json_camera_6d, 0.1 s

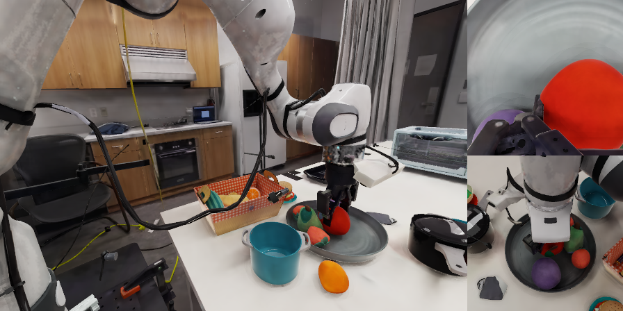R 279 173 525, 6 96 28, -87 18 -47, 67. Camera 374, -5 -96 -27
{"arm": {"position": [0.279, 0.173, 0.525], "rotation": [0.498, 0.212, -0.841, -0.865, 0.184, -0.467], "gripper": 0.067}}

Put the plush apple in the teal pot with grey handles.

{"arm": {"position": [0.279, 0.171, 0.524], "rotation": [0.498, 0.205, -0.843, -0.865, 0.179, -0.468], "gripper": 0.027}}
